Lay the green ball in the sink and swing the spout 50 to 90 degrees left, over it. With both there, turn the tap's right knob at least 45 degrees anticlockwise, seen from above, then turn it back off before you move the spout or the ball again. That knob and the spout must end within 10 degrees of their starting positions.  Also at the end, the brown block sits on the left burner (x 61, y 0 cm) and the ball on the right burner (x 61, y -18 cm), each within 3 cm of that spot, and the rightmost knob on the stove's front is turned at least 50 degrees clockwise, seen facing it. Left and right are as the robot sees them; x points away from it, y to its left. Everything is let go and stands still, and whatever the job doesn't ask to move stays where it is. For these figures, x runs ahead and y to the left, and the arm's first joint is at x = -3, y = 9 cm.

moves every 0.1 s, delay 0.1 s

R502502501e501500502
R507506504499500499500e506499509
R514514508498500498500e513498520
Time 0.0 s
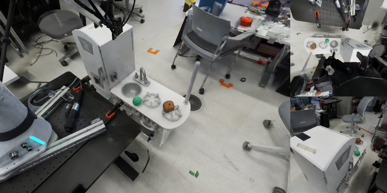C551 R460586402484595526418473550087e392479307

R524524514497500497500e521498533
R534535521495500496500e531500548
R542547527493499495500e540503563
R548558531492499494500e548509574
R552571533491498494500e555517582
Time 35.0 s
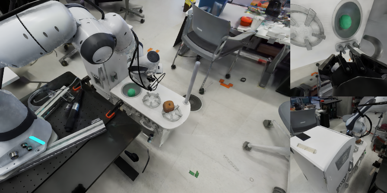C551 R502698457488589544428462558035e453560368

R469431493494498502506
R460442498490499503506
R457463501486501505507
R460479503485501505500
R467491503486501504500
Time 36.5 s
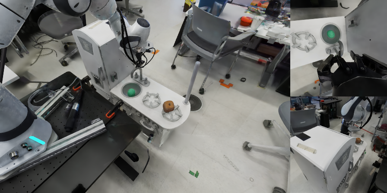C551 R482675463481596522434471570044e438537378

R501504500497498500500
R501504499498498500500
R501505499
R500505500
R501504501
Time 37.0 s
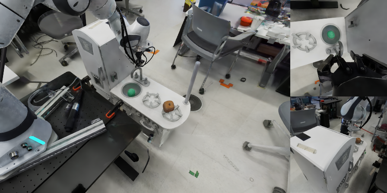C551 R482675462481596520434472569044e437537379

R501504502
R501504502
R501504501
R501502501
hold
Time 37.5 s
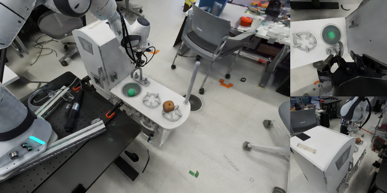C551 R482677463481596519433473569044e437538379

hold
hold
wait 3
R499507499
R498515499
R497530499500501500494
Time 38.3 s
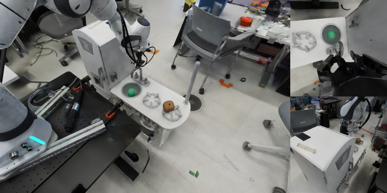C551 R482677463481596519433473569044e438540380

R497542501500501500494
R499537503
R502528505502498498486
R505517506503495497486
R509507504504487495490
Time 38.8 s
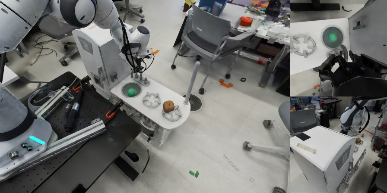C551 R481689460479596517433474569026e439547381

R511502501505481493500
R513501497506477492500
R514501496506475492500
R514501495505473492500
R514501495505473492500
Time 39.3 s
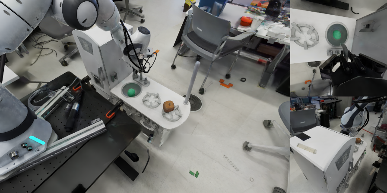C551 R485689458483597514416478549024e440548380

R513501497505473492500
R513500499504473493500
R514500501504472493500
R514500502504472493500
R514501503504472494500
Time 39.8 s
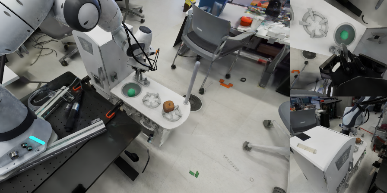C551 R490689455487599511403486518024e442548378

R513502504503472494500
R513502505503472495500
R513502506502472496500
R513502507502471496500
R513502508502471496500
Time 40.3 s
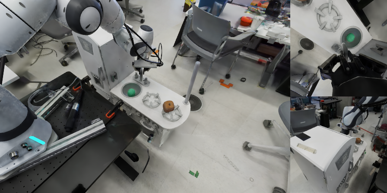C551 R496689455492599507401493486024e443550378

R511502509502475497500
R508502509503480498500
R504502509503486499500
R501502508503491500500
R499502507502494501500
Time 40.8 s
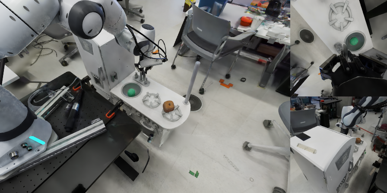C551 R499689455494600506406497466024e444553377

R498502507502496501500
R498501507503496501519
R498501506502497501519
R499501504502498501515
R500500502501499500507
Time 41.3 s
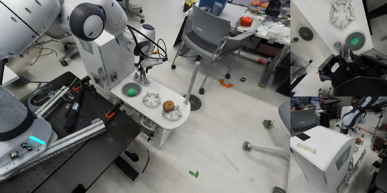C551 R499689457493600507408496462044e445554377

hold
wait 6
R500489500
R500477500
R504465494500501500500
R507455487499502500500
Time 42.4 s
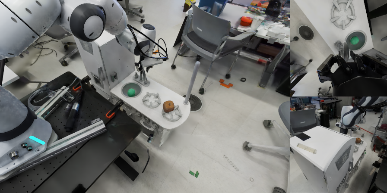C551 R500687458494599508408498461044e445552376

R512465471498504500508
R516479457497505501508
R515491452496505501506
R516501450496505501507
R517504452497505500507
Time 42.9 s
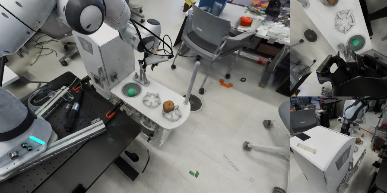C551 R508680449495600507406498466052e448546373

R519505454497505500506
R520505455498505499506
R522504456498505499506
R522505457499505499500
R522506457499505499506
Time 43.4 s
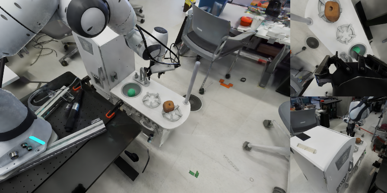C551 R518684434496600504404497472065e452546368

R523507457499505499506
R522509458499505499500
R523510459499505499507
R523512460499506498507
R524512461499506498500
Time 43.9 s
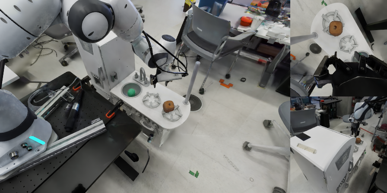C551 R528687418497600502403498477078e456547363

R523512463499505498506
R522511467500505499506
R520509473500504499500
R518507478500504499500
R516506483500503498500
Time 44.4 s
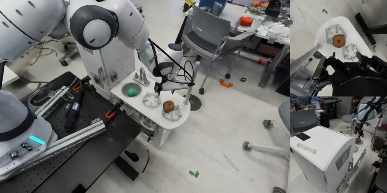C551 R535691406498600500402498483084e459549359

R512505490
R510504492
R510504493
R510504492501502499500
R511504491
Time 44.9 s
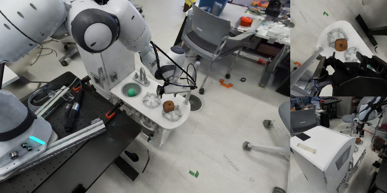C551 R538692402499600499401499484084e460550358

R510504490
R510504491
R508504493501502499500
R507503495
R505502497
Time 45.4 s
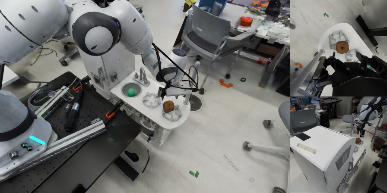C551 R540693400499600499401499485084e461551357

R505502499
R504501499
R504501499
R504501498
R503501499
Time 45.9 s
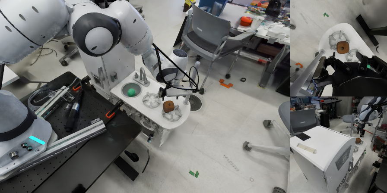C551 R541693399500600500401500486084e461552357

hold
hold
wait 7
R499507500500499500500
R499514500500498500500
R500529500500496500500
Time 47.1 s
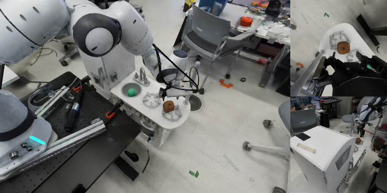C551 R541694399500600500401500486084e461554357

R501540501500494500500
R503536502500494500500
R504537502500495499500
R506536503500496499500
R507529503501497499500
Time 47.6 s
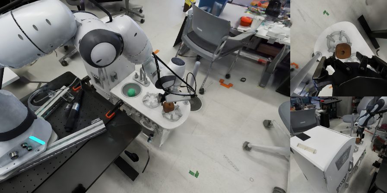C551 R540707399499600499402499480084e461564357

R507524502
R506515502
R506507501
R506502501
R505499500
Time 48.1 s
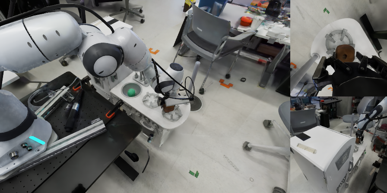C551 R540713400501600500402500478084e461572357

R504499499500500501460
R502499498500500501460
R501500498499500501460
R499500498499500501460
R498501499499500501460
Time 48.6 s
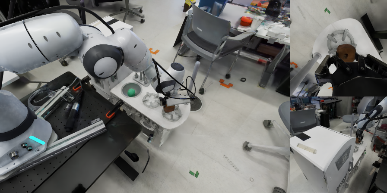C551 R542713400501600500402501478064e461573356

R498501499500500501460
R498501500500500501460
R498501500
hold
hold
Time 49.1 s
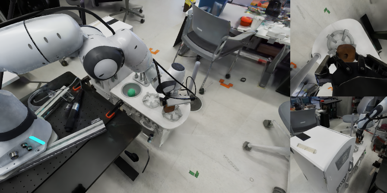C551 R542713399500600500403500478064e461572356

hold
R497489502
R495478503
R493467504
R491457504
R491461502
R490469499
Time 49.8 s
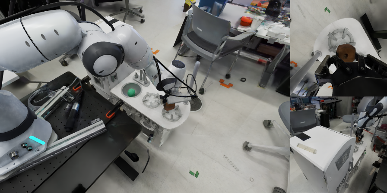C551 R542707402500600501403500477064e462569356

R490480496
R490487494
R491490495
R493490496
R494490496
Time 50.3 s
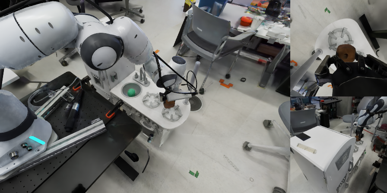C551 R541703402500600501403500477064e462563357

R492495495
R490501493
R491506492
R494508494
R498506496
